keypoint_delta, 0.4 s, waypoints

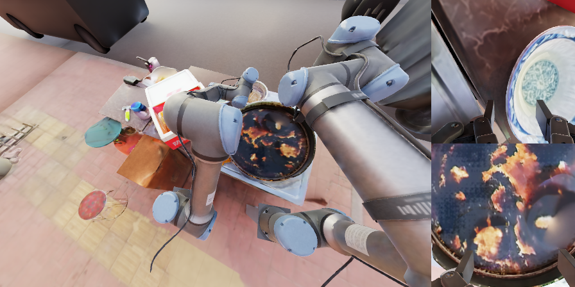R 305 483 345, 0 100 0, 19 0 98, 87. L 46 697 665, -31 88 36, -58 -47 67, 46. Camera 767, -8 91 40, 100 9 0

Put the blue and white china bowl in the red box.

R500500500501500505499500496 L488532512501500499501500499
